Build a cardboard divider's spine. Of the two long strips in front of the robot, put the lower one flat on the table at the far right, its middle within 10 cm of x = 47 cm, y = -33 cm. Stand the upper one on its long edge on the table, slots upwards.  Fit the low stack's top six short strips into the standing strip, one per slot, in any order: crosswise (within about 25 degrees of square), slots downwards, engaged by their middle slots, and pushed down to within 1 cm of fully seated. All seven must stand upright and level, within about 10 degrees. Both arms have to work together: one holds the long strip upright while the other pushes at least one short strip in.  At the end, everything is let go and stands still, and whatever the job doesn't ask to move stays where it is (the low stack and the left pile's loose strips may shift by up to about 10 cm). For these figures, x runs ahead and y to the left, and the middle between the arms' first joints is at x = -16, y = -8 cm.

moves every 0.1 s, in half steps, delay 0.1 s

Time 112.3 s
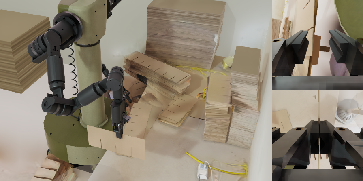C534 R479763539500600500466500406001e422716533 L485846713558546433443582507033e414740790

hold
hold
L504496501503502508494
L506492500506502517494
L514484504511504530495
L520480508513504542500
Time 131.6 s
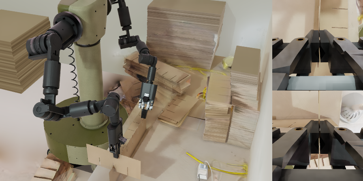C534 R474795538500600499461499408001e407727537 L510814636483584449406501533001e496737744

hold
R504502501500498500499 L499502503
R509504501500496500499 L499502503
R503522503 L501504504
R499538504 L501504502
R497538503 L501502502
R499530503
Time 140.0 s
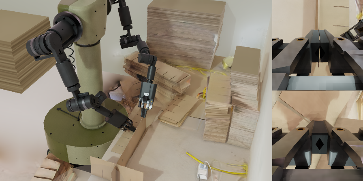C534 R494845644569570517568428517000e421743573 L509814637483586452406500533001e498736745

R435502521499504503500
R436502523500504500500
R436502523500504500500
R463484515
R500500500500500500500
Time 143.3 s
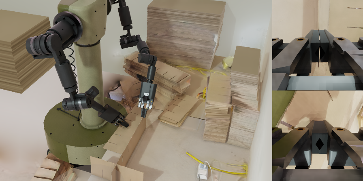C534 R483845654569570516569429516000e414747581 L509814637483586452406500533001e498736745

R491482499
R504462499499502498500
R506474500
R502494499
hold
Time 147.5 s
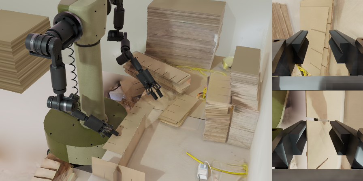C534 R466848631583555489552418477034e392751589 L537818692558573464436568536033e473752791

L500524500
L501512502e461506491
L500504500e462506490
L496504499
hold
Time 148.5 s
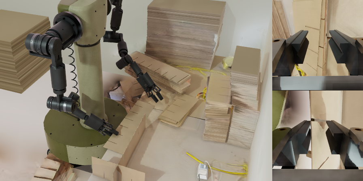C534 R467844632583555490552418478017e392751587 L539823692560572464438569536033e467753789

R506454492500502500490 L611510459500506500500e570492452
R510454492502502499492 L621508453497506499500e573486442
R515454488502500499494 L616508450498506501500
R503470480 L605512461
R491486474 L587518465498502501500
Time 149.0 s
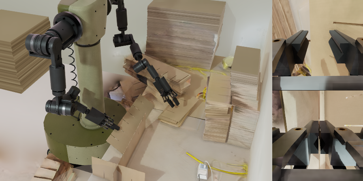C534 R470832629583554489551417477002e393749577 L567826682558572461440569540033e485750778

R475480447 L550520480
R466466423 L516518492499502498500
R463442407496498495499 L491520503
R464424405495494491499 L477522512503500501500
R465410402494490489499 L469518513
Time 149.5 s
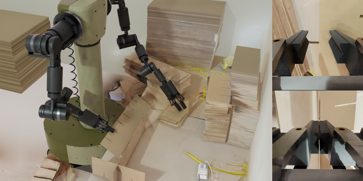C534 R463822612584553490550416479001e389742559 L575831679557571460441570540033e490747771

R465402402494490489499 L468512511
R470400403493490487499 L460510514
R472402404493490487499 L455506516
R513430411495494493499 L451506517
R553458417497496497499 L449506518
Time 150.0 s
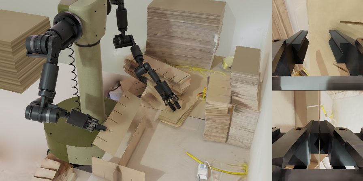C534 R456797587590544495543411487001e385723533 L566833682557572460441570540033e484750776

R595480420 L449506518
R620494419e557446465 L449506518
R630496424e561454474 L472484510
R630494428 L494464500498500501500
R631500439502502506499 L489472512496500495500
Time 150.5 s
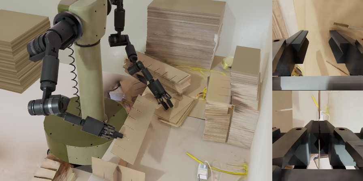C534 R482794568590543497542410488001e396707522 L555832685557572460440569540033e474752783

R634506446504500511499 L478488527495500491500
R636510452507500514499 L444490558491500486500
R636510454509500518499 L423480581487500481500
R624528460509500518499 L419506578490502484500
R610542463507502514499 L434528564495504487500
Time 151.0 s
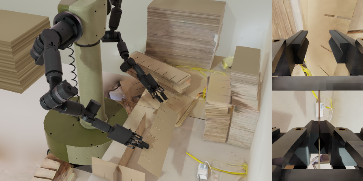C534 R517798553584554499554417484001e412699521 L544826698565561455448579533033e459752796

R576584480503500509499 L461544533499504492500
R549616489 L486550509
R523614498 L499530498
R513592500 L501514497
R505564502 L501506497
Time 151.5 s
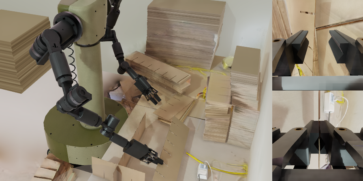C534 R532821547581559499558421482001e423712532 L537836704567558453453582533033e450751799

R498546505e482552532
R499528503e482534521
R496518501
R498506501
hold
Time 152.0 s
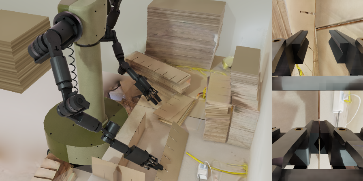C534 R532830548580560500559421483001e420722539 L537836704567557453453582533033e451751799

hold
hold
R502506499501500502527 L509502497498502501500
R504510501501500504527 L520506495500504500500
R495524504503500508523 L533508484502510499500
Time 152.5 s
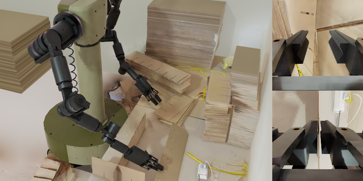C534 R532831548580560500559421482013e421722539 L538836703567557452453582532033e453751799

R487536505504500511506 L541508473500516500500
R483542506505500515500 L541506473499512498500
R485540505506500517500 L536504477499508498500
R484522503507500519500 L523504481
R482506502507500521500 L513502489
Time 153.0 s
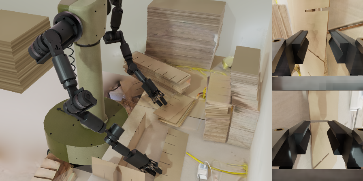C534 R528840549571570503569431478027e429719542 L548838698562557446456582536033e465752797

R484498497505500521500 L505502496
R484498497505500521500
R484484502504498518500
R482472504505498515500
R490438497503500508500
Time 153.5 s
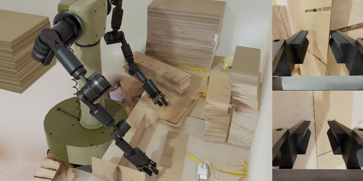C534 R522839549557582507580446475027e444702541 L548839697562557446456582536033e466752796

R497410492
R501376491
R502354493
R505344496
R504344501
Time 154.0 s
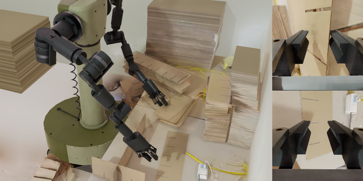C534 R521811550555583509582448475027e450673537 L548839697562557446456582536033e466752796

R504366499
R504390499
R502442499
R504482499
hold
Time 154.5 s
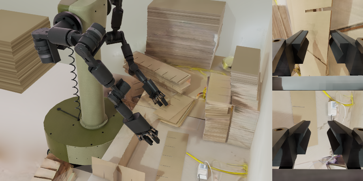C534 R522784550556582508581447475027e448647539 L548839697562557446456582536033e466752796

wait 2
R503500503e503500503
R509500514502500499500e505504502
R518502527503500497500e505512502
R528502543506500494500e507520502
R535502556507502491500e509526501
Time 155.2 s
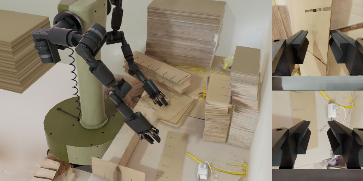C534 R524785554557582509581447473027e449648540 L548839697562557446456582536033e466752796

R543500567507502489500e512532504
R548500576511502490500e515538505
R550498586513504489500e515542505
R551496590513506489500e515548507
R552494594515510488500e516554509
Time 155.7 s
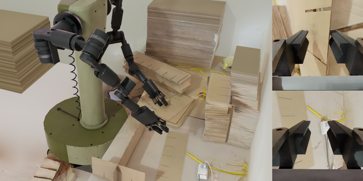C534 R537784573565574515574442467027e452658541 L548839697562557446456582536033e466752796

R552492594516512490500e515558512
R549492595516514492500e513562512
R543490591518518496500e512564515
R537490587519518500500e510566518
R533492582520520502500e507568521
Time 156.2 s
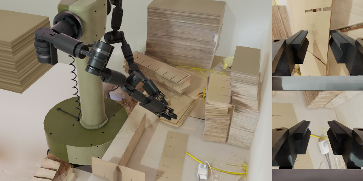C534 R550781597573567516564442450027e456673544 L548839697562557446456582536033e466752796

R525496576519522506500e506572523
R515498571521524512500e503574527
R506502566522524515500e499572528
R497508563524522519500e498572530
R488510557526520525500e494572532
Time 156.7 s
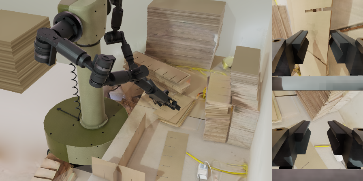C534 R555780616570570514556459428027e457692551 L548839697562557446456582536033e466752796

R480512556527520529500e491570535
R469514556528518532500e490568538
R461510558529514534500e486566537
R456506556534510535500e481564536
R452502555535506534500e479562535
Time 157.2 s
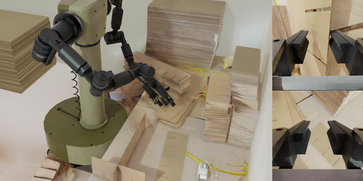C534 R548782631551582524551494414027e454709560 L548839697562557446456582536033e466752796

R449496554539506533500e477558536
R446488551541504532500e476554534
R448480546542500530500e474552535
R453470540545498524500e473548533
R454464531546498522500e471546532
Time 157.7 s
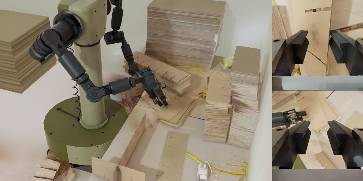C534 R536779643529580553545538419027e448724569 L548839697562557446456582536033e466752796

R457458522547498517500e470542530
R464452511547500513500e470540528
R468452499546500509500e469536526
R469452490544502505500e471534525
R472452480543504502500e470532523
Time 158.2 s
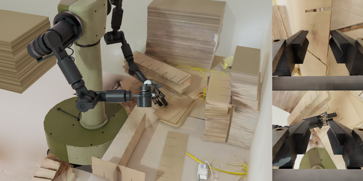C534 R526767646519553582540572444027e441734576 L548839697562557446456582536033e466752796

R475456473540504499500e471528521
R477460466537506495500e473524518
R478464461531508493500e473522518
R478468457530508494500e474520516
R478472457527508493500e479516512
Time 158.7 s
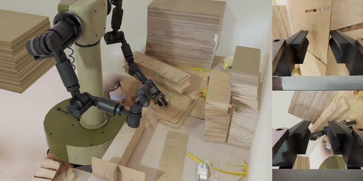C534 R519757638525523594541586469027e433741581 L548839697562557446456582536033e466752796

R480478461523508492500e479516512
R481484464518508491500e481514511
R484486467514508493500e484510508
R486490473511506496500e487508507
R491494480508504497500e491506503
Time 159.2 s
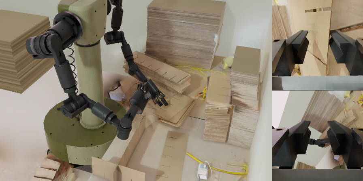C534 R514751628532504595546587481027e429744584 L548839697562557446456582536033e466752796

R494496489506502498500e494504502
R499498496e496502501
hold
hold
hold
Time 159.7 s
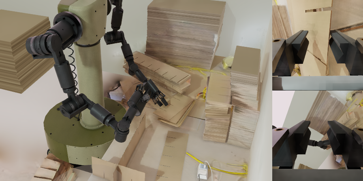C534 R513751626534500594546587483027e428745584 L548839697562557446456582536033e466752796

hold
L503478503500500500466
L504456505502498499466
L502450499499496503477
L497450492498498505492
L507450489499500503494
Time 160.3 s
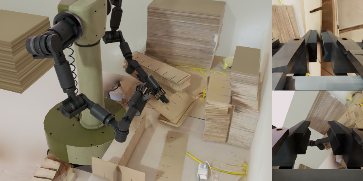C534 R513751626534500594546587483027e428745584 L550829696563556446457583537006e464751798

L518446485498500501495
L514456491
L506464498
L501484502
hold
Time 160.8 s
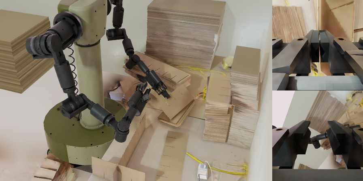C534 R513751626534500594546587483027e428745584 L552818693562556446457583536001e470749803

hold
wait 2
L497484492
L493470486
L484436467499506496499
L479408452496512495499
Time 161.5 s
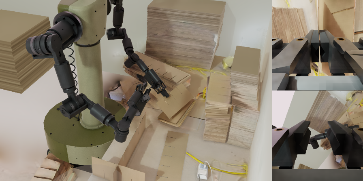C534 R513751626534500594546587483027e428745584 L550811690562556445458583538001e472748805

L472406452491530486499
L468416458486548478499e523472560
L463430467486556473499e515468560
L455436469484558474499
L458430466484560472499
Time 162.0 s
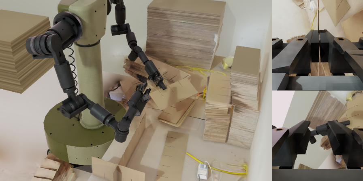C534 R513751626534500594546587483027e428745584 L542790679545539420487592538001e478744813

L461424463484560472499
L458426472479556471499
L454426478475554473499
L447430483472554474499
L444434486474556473499
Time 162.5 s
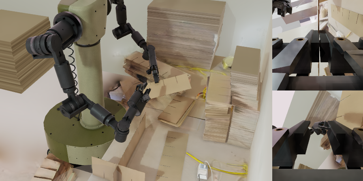C534 R513751626534500594546587483027e428745584 L529772672503516401529594516001e482743810

L446434485475552477499
L447436483477548476499
L457452479484532485499
L470466475493516492499
L483484483
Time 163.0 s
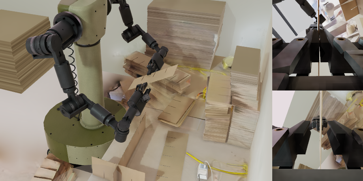C534 R513751626534500594546587483027e428745584 L517757667467500406547587484001e497741798

L493496492500500500499
hold
hold
hold
hold
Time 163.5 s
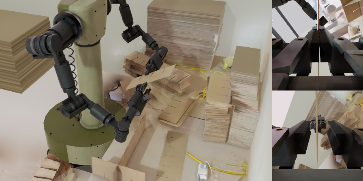C534 R513751626534500594546587483027e428745585 L514756666465500406547587483001e497741797

R511496513498500501500
R523492528496498499500
R528492548
R527494558
R516498545
R507502527
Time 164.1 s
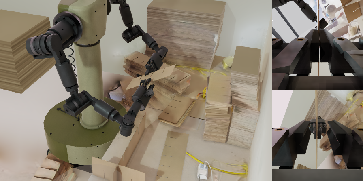C534 R519749636533501594547586482027e431744589 L514756666465500406547587483001e497741797

R502502512
hold
hold
hold
R500502500500500500473
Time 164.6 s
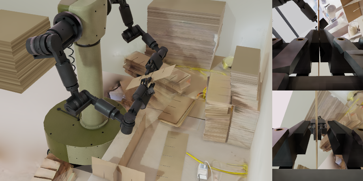C534 R520749638533501594547586482027e431744591 L514756666465500406547587483001e497741797

R498502501500500500473
R498500501500500500483
hold
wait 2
L501500504500500500534
L505500507500500500534
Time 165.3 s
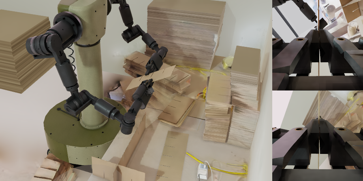C534 R520749638533501594547587482001e431744591 L514756666466500406547587483003e497741798

R501500496 L512500528500498500529
R500498489 L519502546501498502509
R489504468493502505499 L524524551508484510500
R479510448485504512499 L529540547512472517500
R467520418468510522499 L527564539519458523500
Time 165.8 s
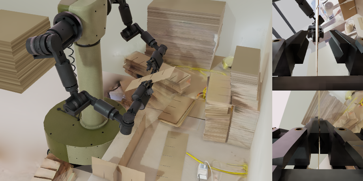C534 R518750634534505594544587479001e429744588 L519758674473501404544589489033e492741805

R459526396451516530499 L527576529522448526500
R455526385444518533499 L520582527525446529500
R456524382442518533499 L519580525523448530500
R454528383443518535499 L522578526523446528500
R452528383443518535499 L525578527523446530500
